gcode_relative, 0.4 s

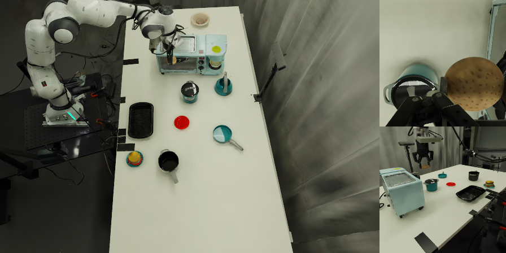R 656 58 252, 0 1 -100, 30 95 1, 61. Camera 474 -960 1403, 12 43 -89, 96 -29 -1

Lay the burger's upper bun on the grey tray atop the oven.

G91 G1 X-4.4 Y95.2 Z18.5 A-0.1 B-0.2 C0.0 S20.8
